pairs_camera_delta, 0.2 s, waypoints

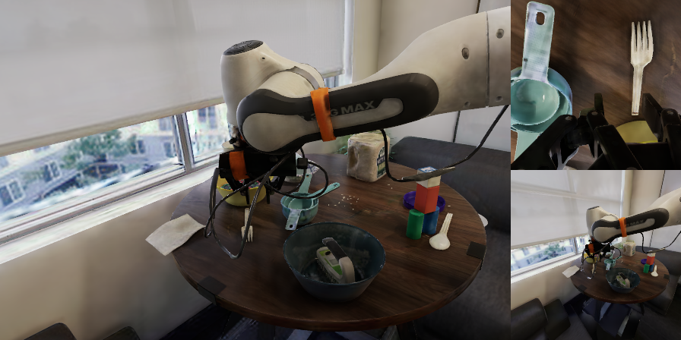R 7 66 720, 8 78 62, -100 4 8, 42. Camera 423, -9 -92 -39

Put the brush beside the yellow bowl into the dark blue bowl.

position x=-14 y=+5 z=+4 rotation rx=+1.3 ry=-2.9 rz=-2.3 grip=-1
